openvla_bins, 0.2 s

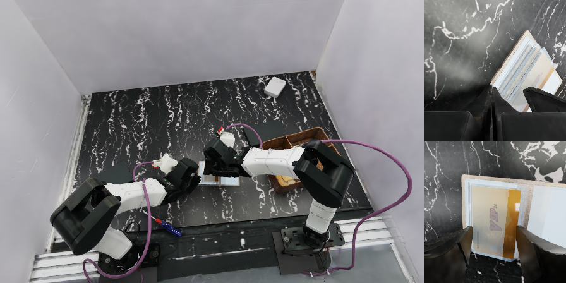R 3 107 945, -29 0 96, 95 11 29, 52. L -61 142 946, 14 -14 98, 60 -78 -19, 0. Camera 891, -2 -54 -84

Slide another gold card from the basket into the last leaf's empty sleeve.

128 128 128 128 128 128 145 129 128 128 127 128 128 0
